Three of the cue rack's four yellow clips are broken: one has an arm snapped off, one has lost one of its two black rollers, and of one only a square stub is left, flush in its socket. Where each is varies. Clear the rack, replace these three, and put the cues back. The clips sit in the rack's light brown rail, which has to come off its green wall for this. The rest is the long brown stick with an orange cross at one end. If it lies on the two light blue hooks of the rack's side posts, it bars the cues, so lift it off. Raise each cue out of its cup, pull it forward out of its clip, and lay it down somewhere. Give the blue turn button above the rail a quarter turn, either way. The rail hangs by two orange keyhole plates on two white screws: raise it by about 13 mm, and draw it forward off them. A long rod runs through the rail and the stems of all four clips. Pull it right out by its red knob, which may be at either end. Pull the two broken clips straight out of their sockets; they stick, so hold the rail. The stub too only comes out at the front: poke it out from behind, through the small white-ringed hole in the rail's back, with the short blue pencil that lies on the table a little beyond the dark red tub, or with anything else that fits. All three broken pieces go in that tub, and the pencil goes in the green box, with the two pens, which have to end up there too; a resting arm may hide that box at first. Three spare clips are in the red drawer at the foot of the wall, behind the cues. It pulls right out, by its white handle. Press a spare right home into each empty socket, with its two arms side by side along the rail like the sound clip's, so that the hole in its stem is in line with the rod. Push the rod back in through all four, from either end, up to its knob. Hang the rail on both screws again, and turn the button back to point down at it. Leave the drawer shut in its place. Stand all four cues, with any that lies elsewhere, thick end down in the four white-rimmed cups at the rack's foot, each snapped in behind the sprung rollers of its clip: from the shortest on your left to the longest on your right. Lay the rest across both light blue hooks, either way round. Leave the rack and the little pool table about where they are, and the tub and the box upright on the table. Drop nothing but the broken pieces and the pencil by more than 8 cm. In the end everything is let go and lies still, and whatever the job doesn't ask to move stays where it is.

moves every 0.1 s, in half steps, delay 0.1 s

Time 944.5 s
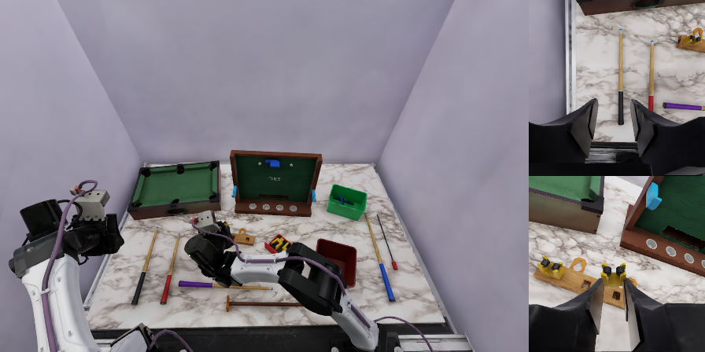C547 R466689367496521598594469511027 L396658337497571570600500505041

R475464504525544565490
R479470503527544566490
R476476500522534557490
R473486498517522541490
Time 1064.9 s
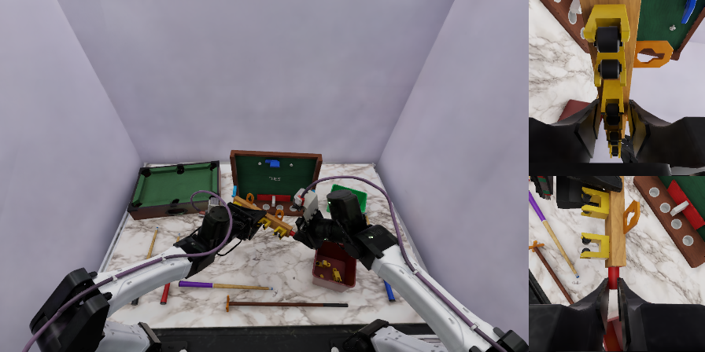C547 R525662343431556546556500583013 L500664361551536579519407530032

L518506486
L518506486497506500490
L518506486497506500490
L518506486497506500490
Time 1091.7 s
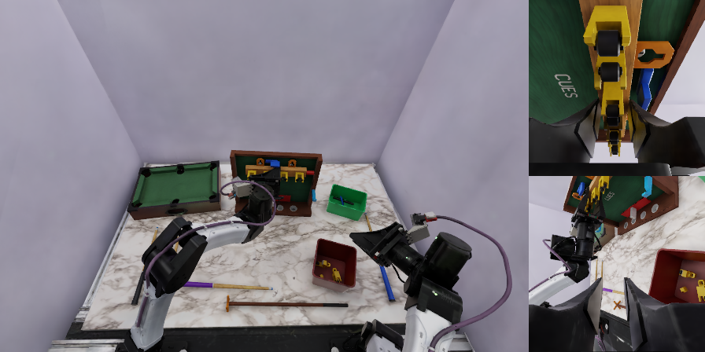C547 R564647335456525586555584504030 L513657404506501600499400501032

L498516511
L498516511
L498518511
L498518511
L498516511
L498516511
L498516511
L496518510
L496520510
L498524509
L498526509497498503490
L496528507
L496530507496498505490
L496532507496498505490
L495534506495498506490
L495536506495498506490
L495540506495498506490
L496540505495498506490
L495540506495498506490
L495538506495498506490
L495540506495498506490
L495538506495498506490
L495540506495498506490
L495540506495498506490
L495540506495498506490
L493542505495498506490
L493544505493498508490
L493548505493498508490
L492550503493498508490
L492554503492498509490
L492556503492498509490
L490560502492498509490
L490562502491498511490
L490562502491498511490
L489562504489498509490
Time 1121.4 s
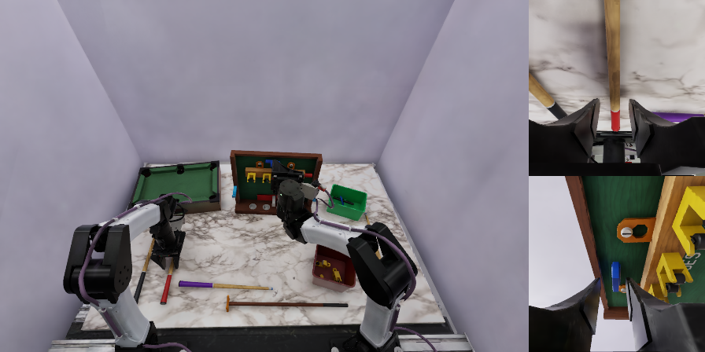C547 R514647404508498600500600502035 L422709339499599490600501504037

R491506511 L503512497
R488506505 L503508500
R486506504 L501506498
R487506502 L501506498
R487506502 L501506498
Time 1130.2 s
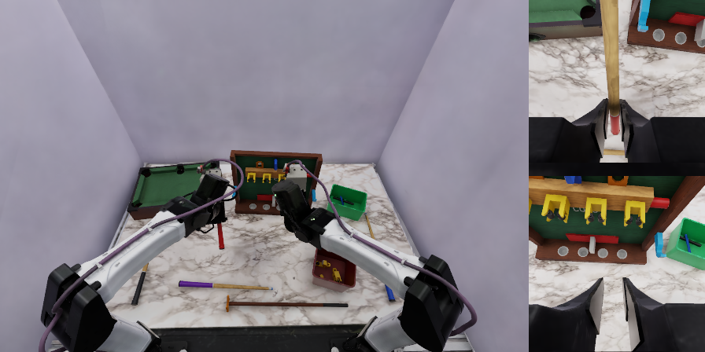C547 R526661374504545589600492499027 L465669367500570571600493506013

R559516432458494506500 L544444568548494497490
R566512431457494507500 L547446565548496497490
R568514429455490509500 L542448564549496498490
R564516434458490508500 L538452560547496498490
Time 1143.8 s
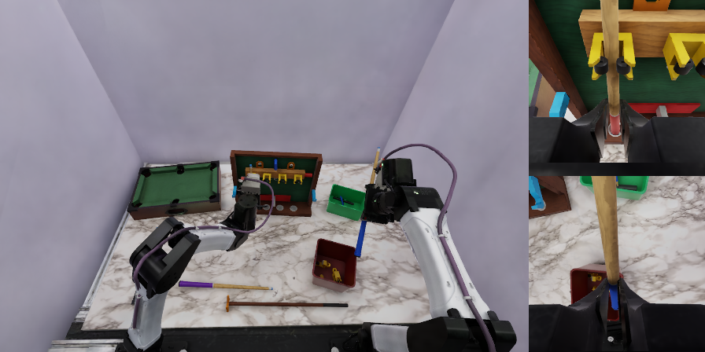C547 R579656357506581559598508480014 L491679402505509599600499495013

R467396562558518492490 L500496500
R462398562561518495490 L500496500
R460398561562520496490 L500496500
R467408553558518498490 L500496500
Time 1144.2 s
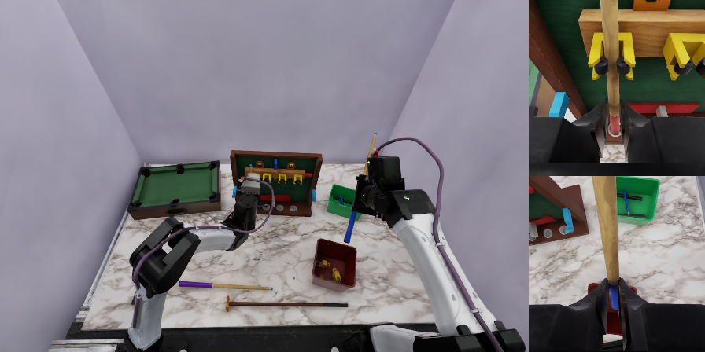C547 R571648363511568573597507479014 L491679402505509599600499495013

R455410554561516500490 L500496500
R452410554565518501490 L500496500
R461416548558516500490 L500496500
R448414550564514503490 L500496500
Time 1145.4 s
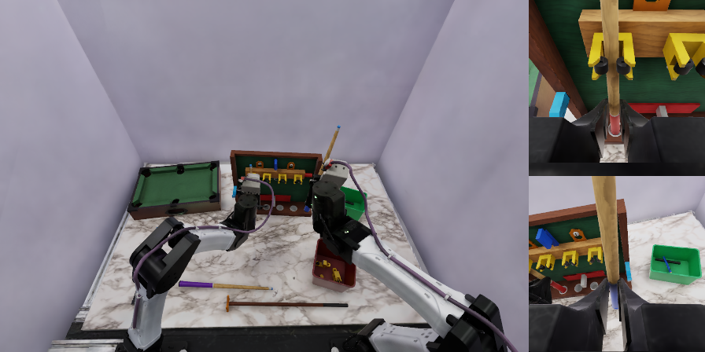C547 R542644377511515598599510487014 L491679402505509599600499495013

R461468535559500506490 L500494500
R468474533554498505490 L498496499
R474480530549498505490 L500496500
R478486528541496504490 L500496500
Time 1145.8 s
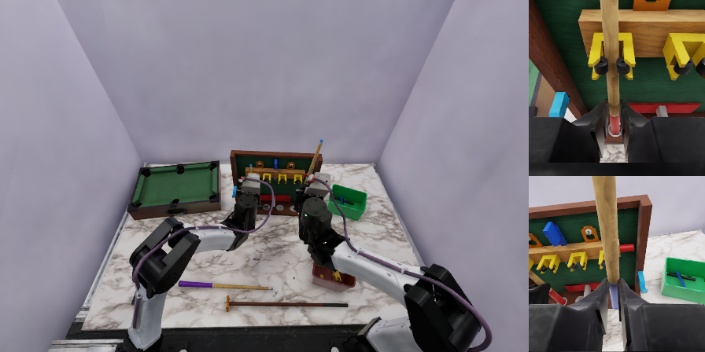C547 R536652382509499600599506491014 L491679402505509599600499495013

R481488528536496505490 L500496500
R483490528531494504490 L500496500
R485496529526494504490 L500496500
R489504528520494502490 L500496500
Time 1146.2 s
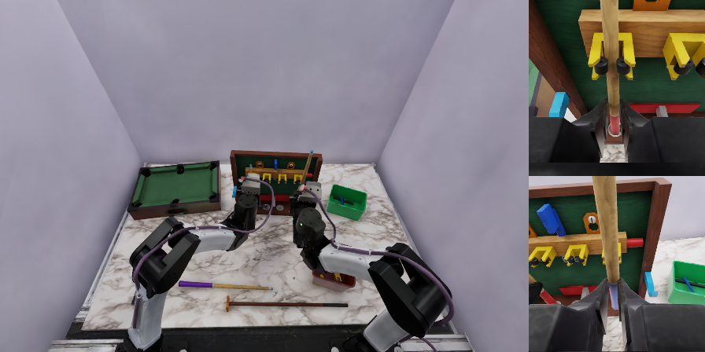C547 R533661385507492599600503493014 L491679402505509599600499495013

R495508530514498502490 L498496499
R496508529510498504490 L500496500
R494494522510498506490 L500496500
R494488522510498506490 L500496500
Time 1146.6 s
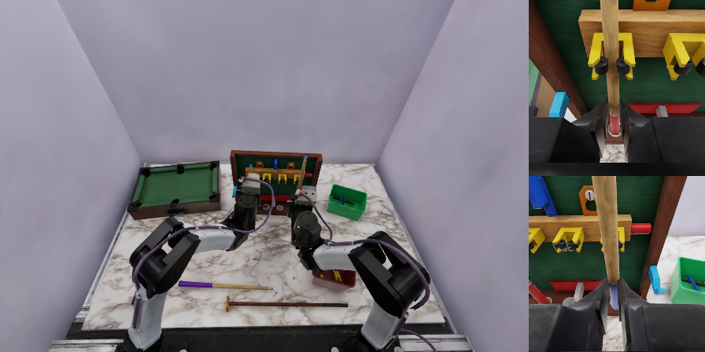C547 R533670389506494600600499494014 L491679402505509599600499495013

R494482522511498509490 L498496499
R494476522511498509490 L498496499
R494474524512500511490 L498496499
R493470526515498510490 L498496499
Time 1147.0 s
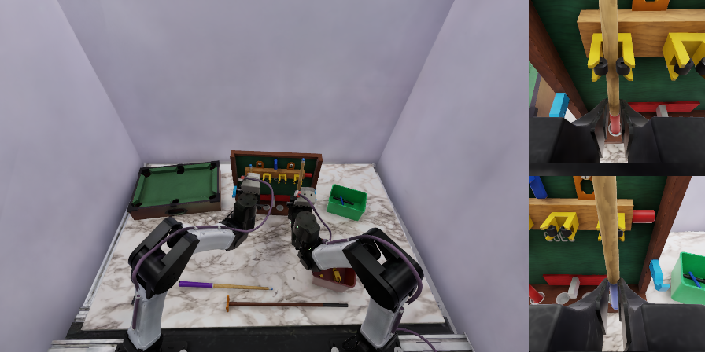C547 R533674390506496600600497494014 L491679402506511599600500494013

R490468526515498510490 L498496499
R490470526515498510490 L498496499
R490474526511500509490 L500496500
R492480527509500508490 L500496500
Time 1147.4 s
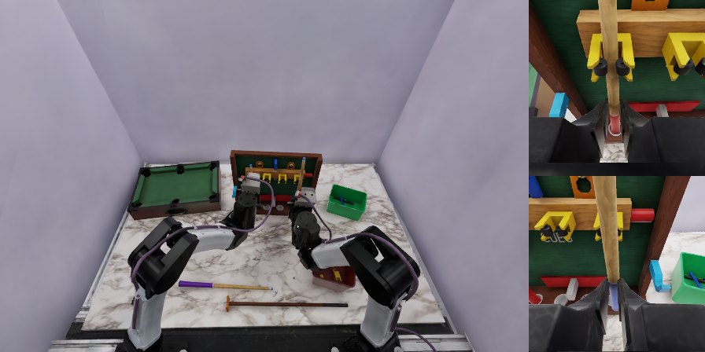C547 R534674391506495600600497494014 L491679402507511599600500493013

R492486527508500507490 L500496500
R492486525508500507490
R491486522506500505490
R491484519506498505490 L500496500
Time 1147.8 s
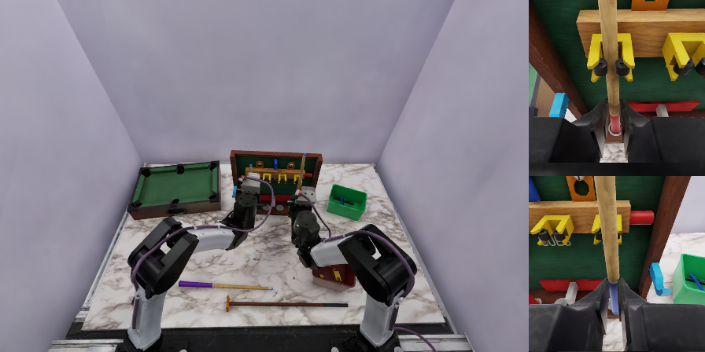C547 R534674392507494600600498493014 L491679402507511599600500493013

R491486516505498504490
R491486516505498504490
R491486516505498504490
R491486516505498504490
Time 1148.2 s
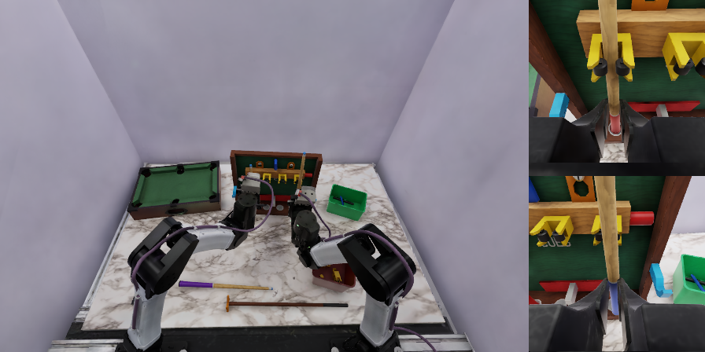C547 R534674393507493600600498493014 L491679402507511599600500493013

R492486509505498504490
R493486505505498504490
R496486502
R497488500
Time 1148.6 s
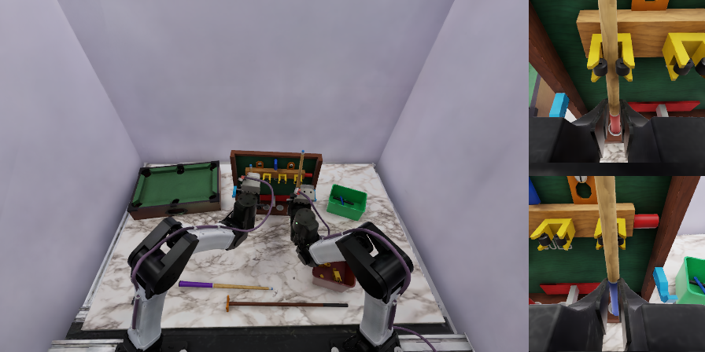C547 R533674394506493600600499494014 L491679402507511599600500493013

R499488502
R500488500
R500488500
R500488500
R501490498
R501490498
R501492498
R501492498
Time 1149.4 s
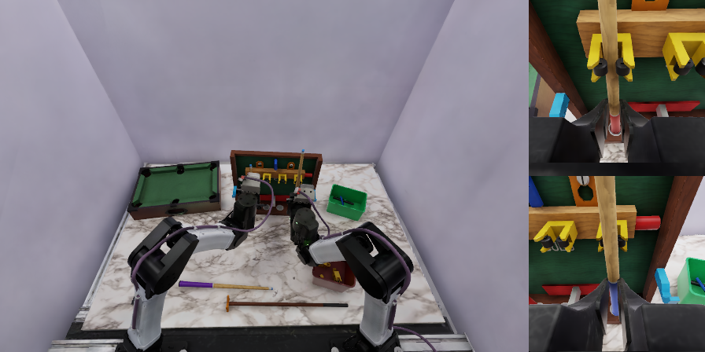C547 R533674395506493600600499494014 L491679402507511599600500493013

R501492498
R501494498
hold
hold
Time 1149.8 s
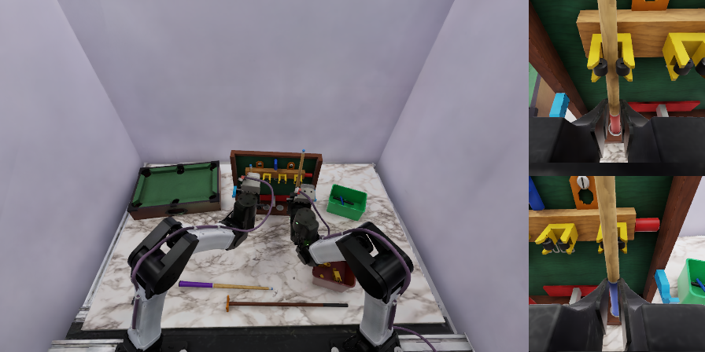C547 R533673395506492600600500494014 L491679402507511599600500493013

hold
R503472497516502506490 L500498500501498498519
R505448494532502509490 L500498500501498498519
R507456492532502509490 L500498500501498498518
R508484491521502503490 L504496501
R505532494501502493490 L507496501501504496500
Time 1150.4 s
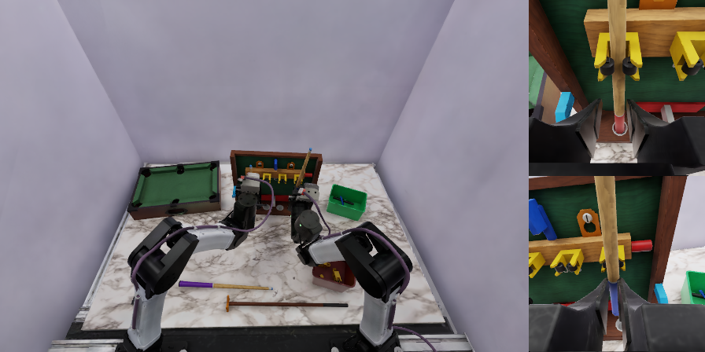C547 R533665395507479598600507494014 L489679402503511599600502496031

R503558497486500488490 L509496502501504496500
R504558495484500488490 L502488473504500493500
R504556495484502488490 L492480445505496491500
R502556494484500488490 L489480445507494492500
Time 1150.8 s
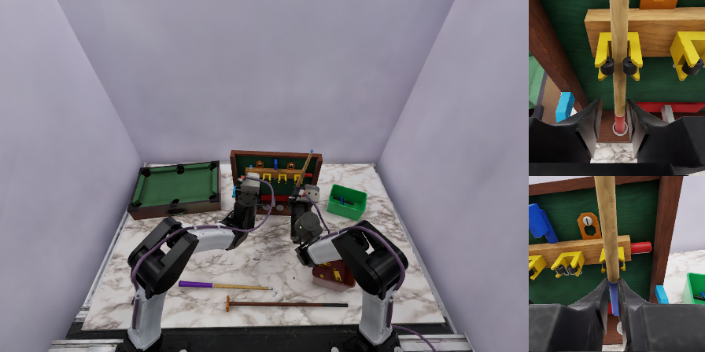C547 R533665395507477597599508494014 L489679401503511599600502497031

R504556495484500488490 L494488431501498493500
R504556495484500488490 L500498428494500495500
R504556495482500487490 L489524419482502500500
R501550496485500487490 L486536416472502502500
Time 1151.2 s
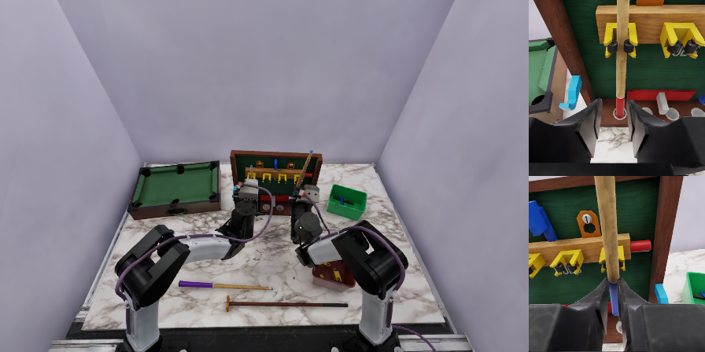C547 R533667394507478597600507494014 L488676391503511599600501497031

R501536498489500491490 L476544421463502502500
R500516500495500496490 L467552423456500504500
L456560419449500506500
R500494500 L452564415444502506500
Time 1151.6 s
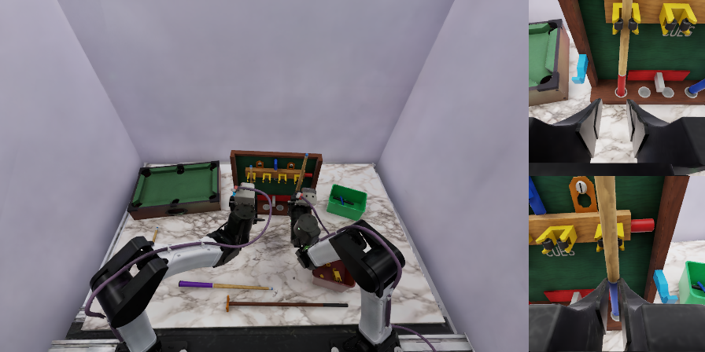C547 R533673394506485599600503494014 L486675382504522597600499496031

R500492500 L445566414442504505500
R500492500 L435566416442504505500
R500494500 L424566420442502505500
R500494500 L410566424442500505500
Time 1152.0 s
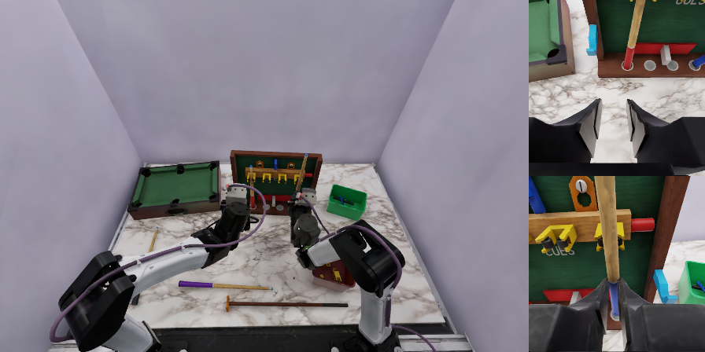C547 R533673394506485599600502494014 L480676372506541591600498494031

R500494500 L432564438454500504500
R500494500 L430564441454500504500
R500494500 L428564442455502503500
R500494500 L428560445456502504500
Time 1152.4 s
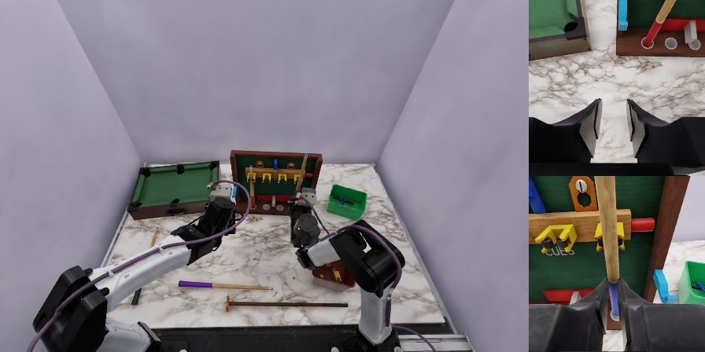C547 R533673394506485599600502494014 L469678366505556583600497496031

R500494500 L417556446458500503500
R500494500 L420556443456502504500
R500494500 L417558440454504504500
R498496499 L411560438451504505500
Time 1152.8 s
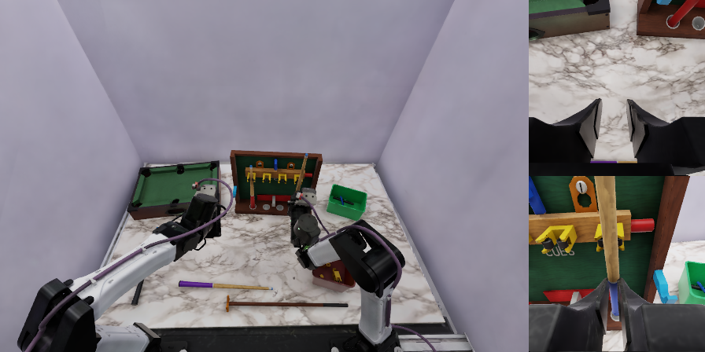C547 R533673394506484599600502494014 L457681362504568574600495499031

L414560435451506505500
L416556435452508503500
L446544447462510501500
L446538450462510501500
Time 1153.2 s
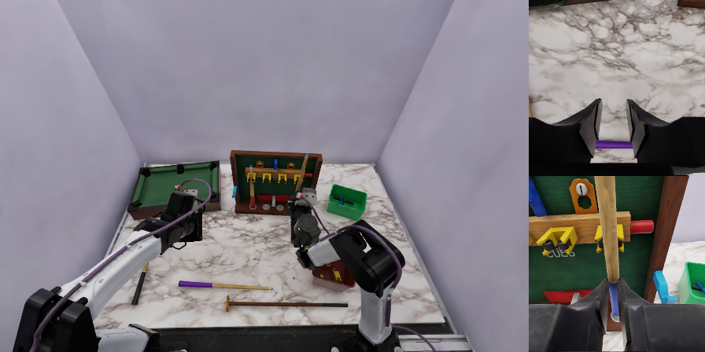C547 R533672394506484598600503494014 L442686357501580560600497503031

L444534451462510501500
L429532451459508501500
L444528464466506499500
L446532458462508498500
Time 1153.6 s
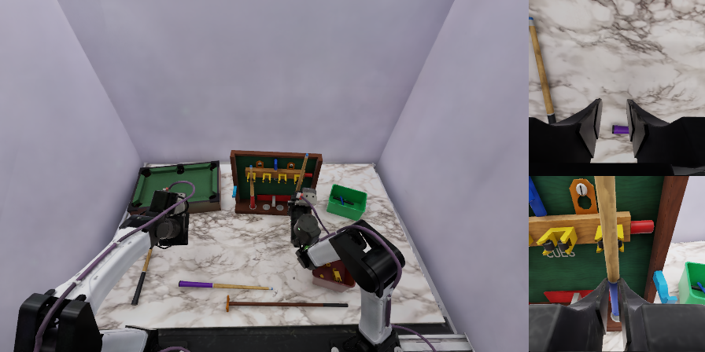C547 R533672394506484598600503494014 L431688352499587549600498504031

L446536452457512497500
L433538449452512497500
L420536446449508498500
L424536441446510498500
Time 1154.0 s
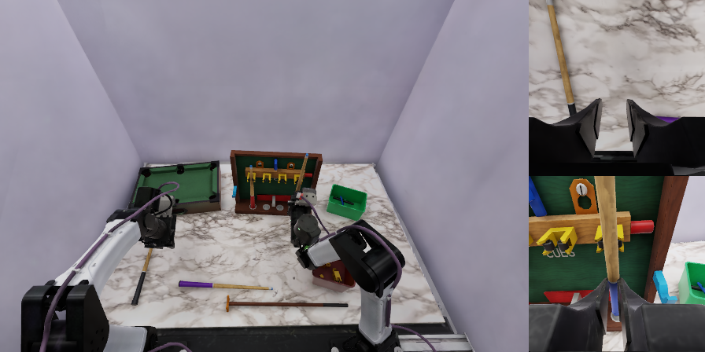C547 R533672394506484598600503494014 L420690349499593536600499504031

L437532442447510496500
L438532437443508495500
L441530437440506495500
L455526445449506495500
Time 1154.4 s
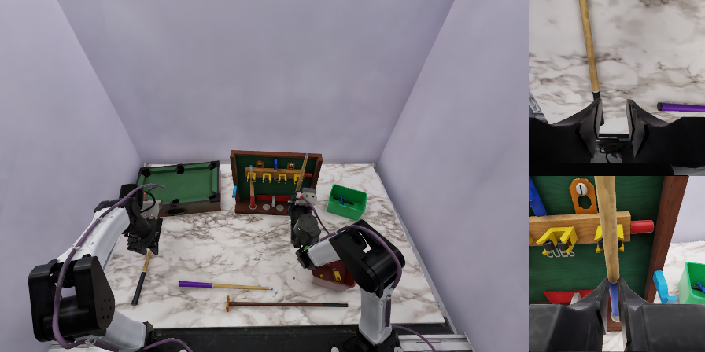C547 R533672394506484598600503494014 L407692344498599517600501504031

L464526441446504498500
L472522438446504498500
L479518445453502499500
L486524461467500498500
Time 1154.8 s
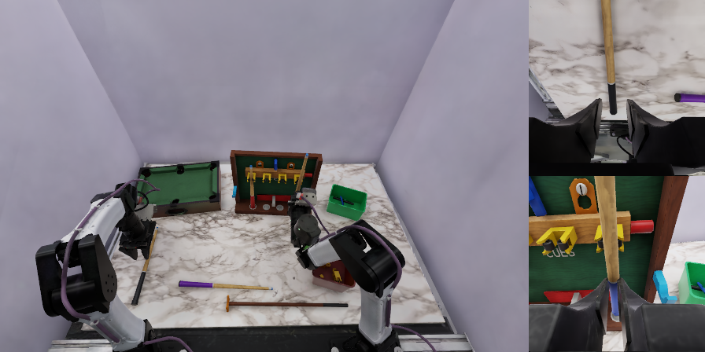C547 R533672394506484598600503494014 L401695341498600499600502503031

L494524473479498497500
L501524487487498497500
L501528493490498496500
L500530497491498495500
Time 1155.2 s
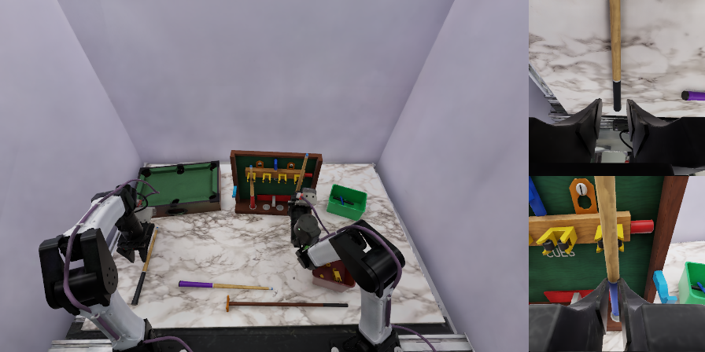C547 R533672394506484598600503494014 L399696340497600494600503503031

L501530498493498496500
L505532491490498494500
L507534483487498494500
L509532478485498492500
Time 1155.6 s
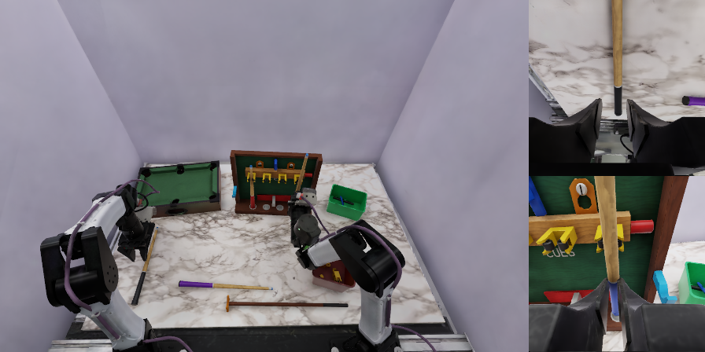C547 R533672394506484598600503494014 L399697342497600496600504503031

L508532475484498494500
L510530474483498493500
L511530472483498493500
L509528471483498493500
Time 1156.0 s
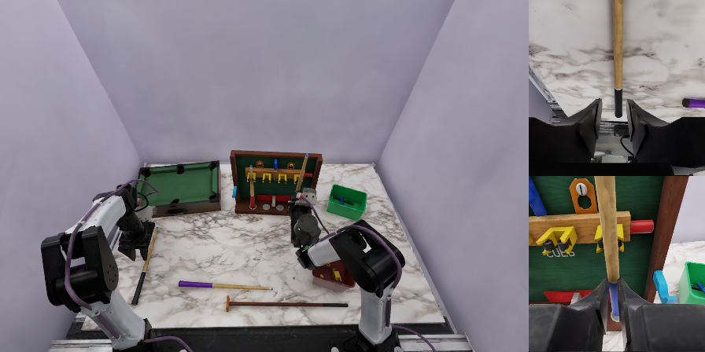C547 R533672394506484598600503494014 L398698342496600496600504503031

L509526471484498494500
L510524474485498492500
L507516480490498494500
L504506490495498496500
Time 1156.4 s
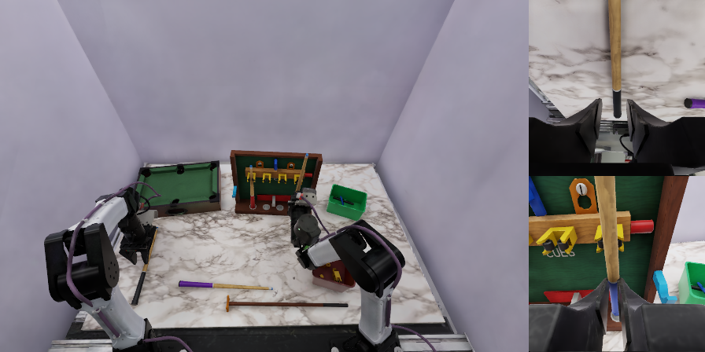C547 R533672394506484598600503494014 L399701340498600491600502503031

L504500495
L504498495
L503496497
L503496497
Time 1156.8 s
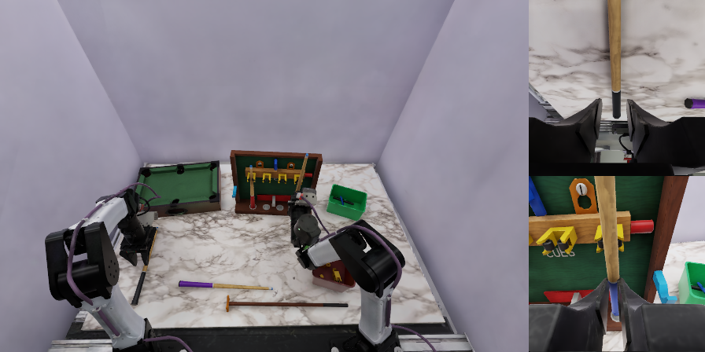C547 R533672394506484598600503494014 L399702339499599490600501504031

L503496497
L503496497
L501496498
hold
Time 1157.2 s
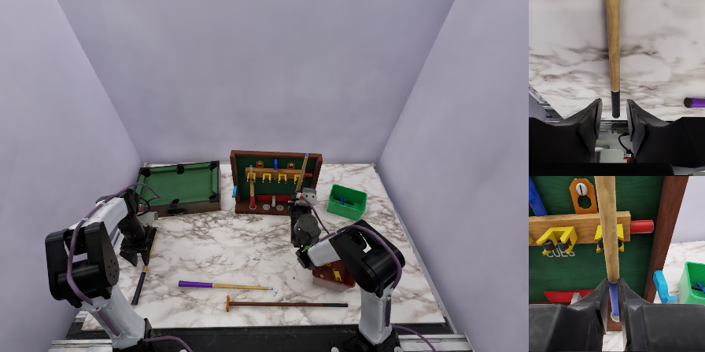C547 R533672394506484598600503494014 L399702339500599490600501504031

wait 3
R502508501497500497490 L499512510504500501500
R500516503 L497524516507498504500
R499518502 L497526519507498504500
R497526503494500495490 L496530520507498504500
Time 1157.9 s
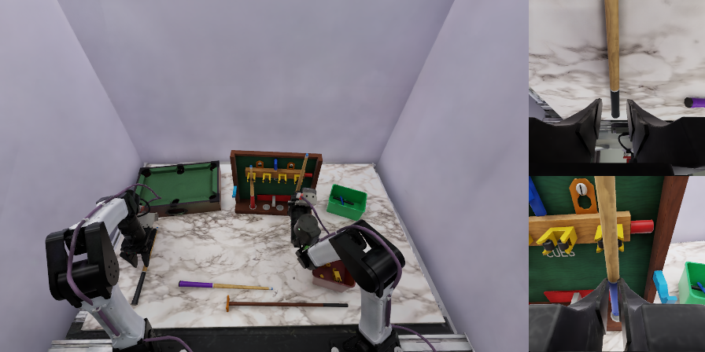C547 R533672394506484598600503494014 L400703338500599489600501504031

R497532503494500495490 L494530522507500504500
R497536503492500493490 L495534517
R497536503492500493490 L497532513
R497534503492500493490 L496530510502500501500
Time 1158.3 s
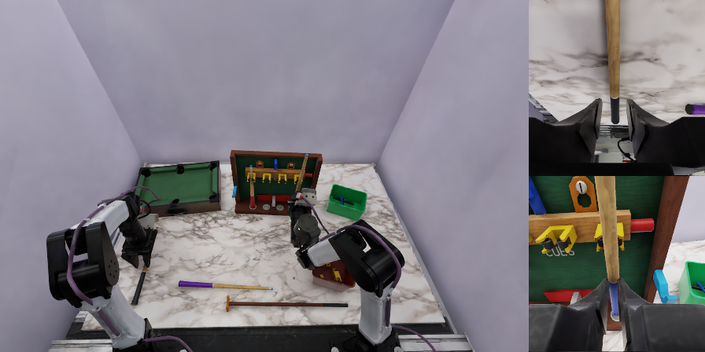C547 R533673394506484599600503494014 L399705339499600491600501505031

R497530503494500495490 L498528509500500500500
R499528502494500495490 L499530504497500500500
R500528503494500495490 L500530500
R500528503494500495490 L500526503
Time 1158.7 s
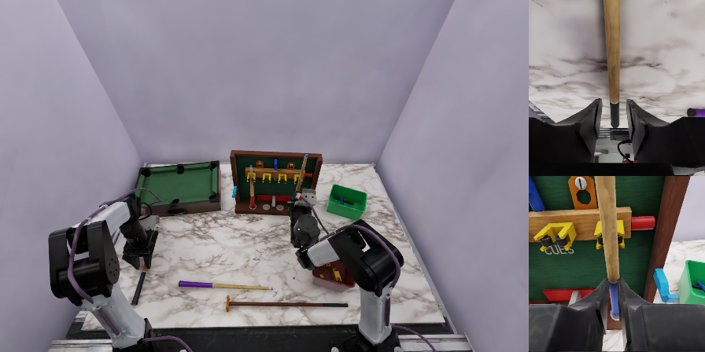C547 R533674394506485599600502494014 L400707339500599490600501505031

R499524502495500496490 L498520506
R497516500 L496516510
R499504502 L496516510
L498514509
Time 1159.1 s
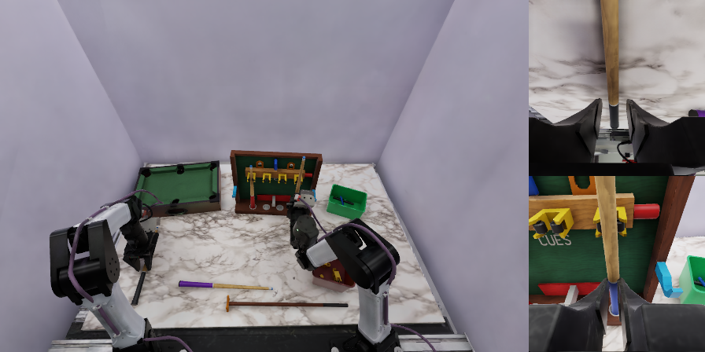C547 R533677394506487599600500494014 L400708338500599489600501505031

L498514509
L498512509
L498508506
L499504504
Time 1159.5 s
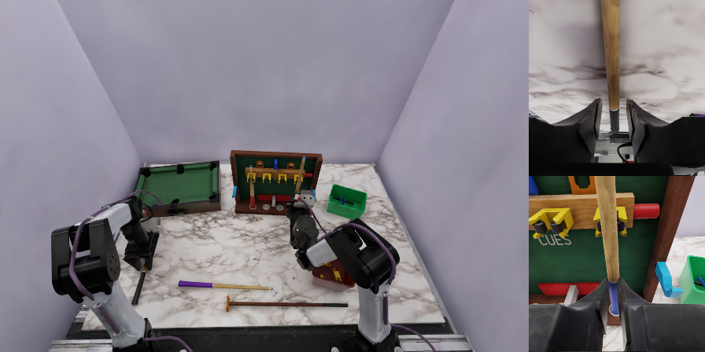C547 R533677394506487599600500494013 L399710339500599489600501505031

hold
hold
hold
hold
R497518503487498499490 L501500498498502499469
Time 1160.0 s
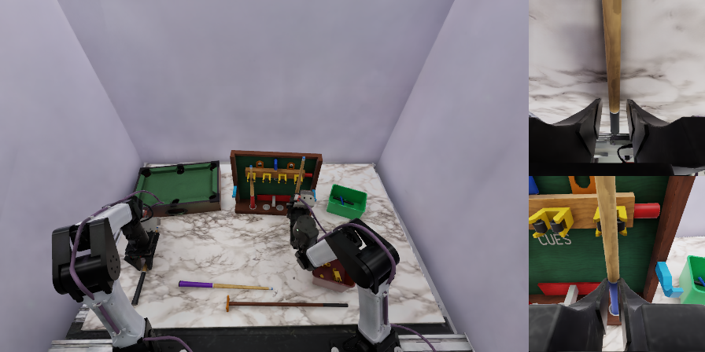C547 R533677394506487599600500494013 L399710339500599490600501505031

R496534507479498497490 L500500497498500499469
R496538507476496497490 L498500499500500500479
R498534511473498498490 L500500500500500500487
R499532513472498499490 L500500500500500500487
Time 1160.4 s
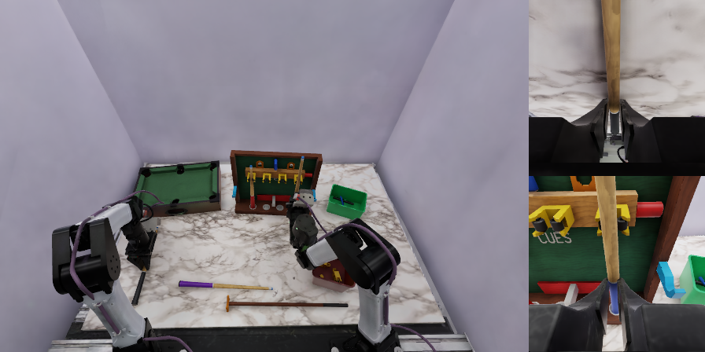C547 R533678395505489599600499494013 L399710339500599490600501505013

R499532513472498499490 L500500500500500500487
R501532514472498499490
R501524514476498500490
R501518514480498501490
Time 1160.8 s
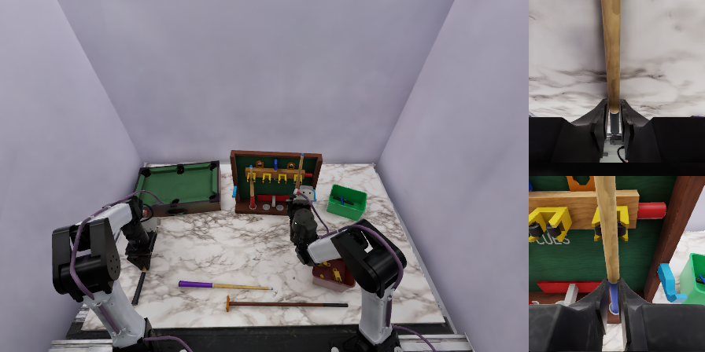C547 R533678396506495600600499494013 L399710339500599490600501505013

R502512513486498501490
R501508511489498501490
R501502511490498502490
R502496510493500502490
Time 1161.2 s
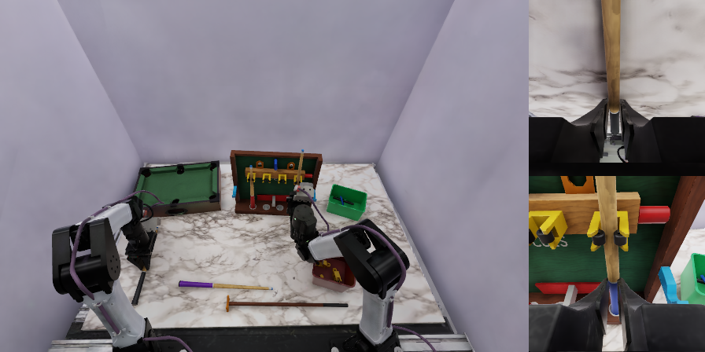C547 R533678398505498600600499495014 L399710339500599490600501505013

R502494507495500503490
R500494506
R502494504
R502494504
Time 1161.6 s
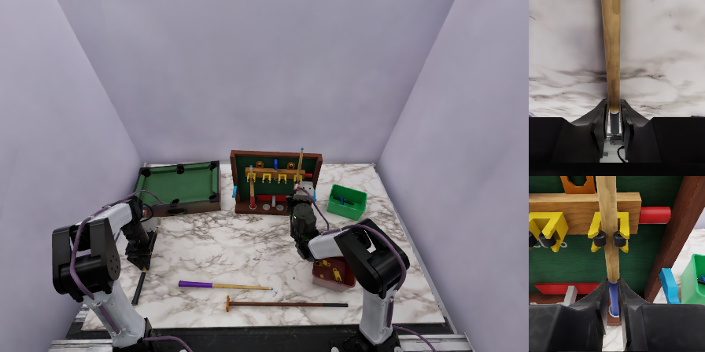C547 R533678398505498600600499495014 L399710339500599490600501505013

R502494504
R502494504
R500496503
R500496503
R499496502
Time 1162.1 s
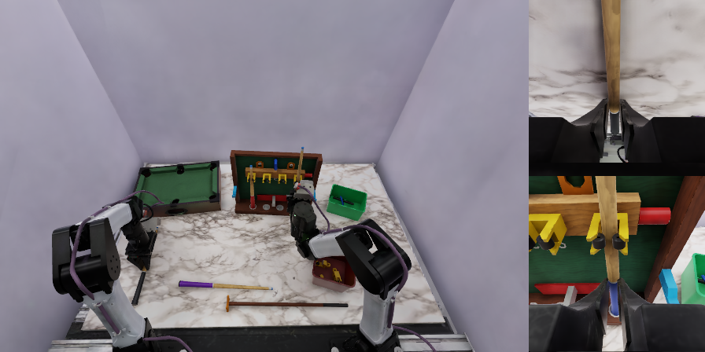C547 R533678399505500600600500495014 L399710339500599490600501505013

R500496500
R500496500
R500496500
R499496502
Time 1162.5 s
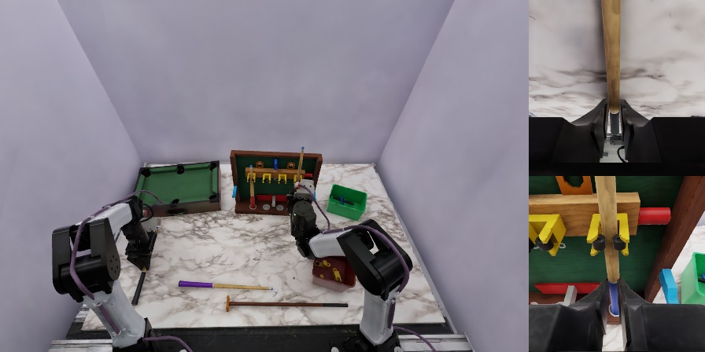C547 R533678399505501600600500495013 L399710339500599490600501505013

R499496502
R499496502
R499496502
R500496500
R500496500
R500496500
R499496502
R500496500
hold
R500496500
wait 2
R500496500
R500496500501500498519 L505476483491500498490
R500496500503500500519 L510450464484500494490
R500496500501500498517 L515432452477500493490
L514416475495502493490
L509410505517504496490
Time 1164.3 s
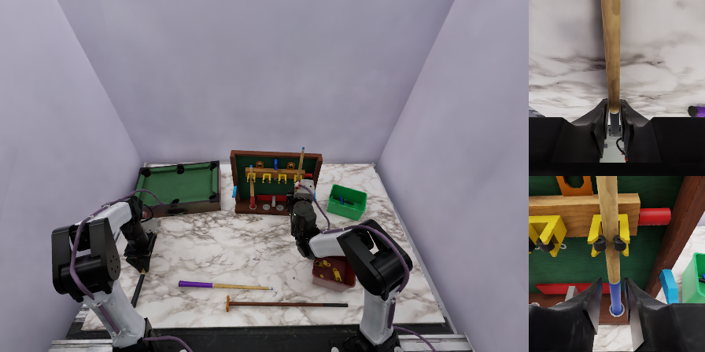C547 R533678399505501600600500495031 L401708336502599483600499505013

L515412532538504499490
L519416551551504500490
R507492471503506503500 L539418550555504498490
R513486442506512505500 L557420547555502495490
